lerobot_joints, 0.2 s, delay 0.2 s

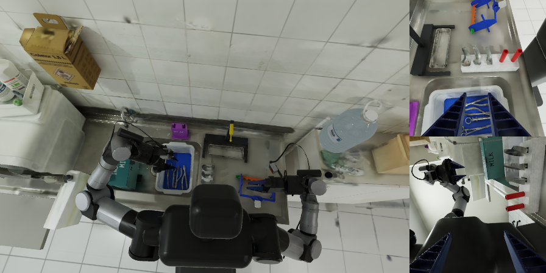R joints 8 -46 -31 -113 -140 98 -62, 194 -201 358, 6 99 -12, -14 -11 -98, 76. L joints -37 72 2 -115 123 91 135, 285 148 370, -9 -73 -68, -99 11 1, 33. Camera 53 12 1326, 37 0 -93, 2 -100 1
{"right_j1.pos": 8.1, "right_j2.pos": -46.3, "right_j3.pos": -31.4, "right_j4.pos": -113.3, "right_j5.pos": -139.7, "right_j6.pos": 98.0, "right_j7.pos": -62.3, "right_grip.pos": 73, "left_j1.pos": -37.0, "left_j2.pos": 71.9, "left_j3.pos": 2.2, "left_j4.pos": -114.6, "left_j5.pos": 122.8, "left_j6.pos": 91.0, "left_j7.pos": 135.0, "left_grip.pos": 32}

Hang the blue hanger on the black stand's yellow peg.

{"right_j1.pos": 29.3, "right_j2.pos": -41.6, "right_j3.pos": -37.6, "right_j4.pos": -107.3, "right_j5.pos": -143.1, "right_j6.pos": 97.4, "right_j7.pos": -74.9, "right_grip.pos": 72, "left_j1.pos": -37.0, "left_j2.pos": 71.9, "left_j3.pos": 2.2, "left_j4.pos": -114.6, "left_j5.pos": 122.8, "left_j6.pos": 91.0, "left_j7.pos": 135.0, "left_grip.pos": 33}
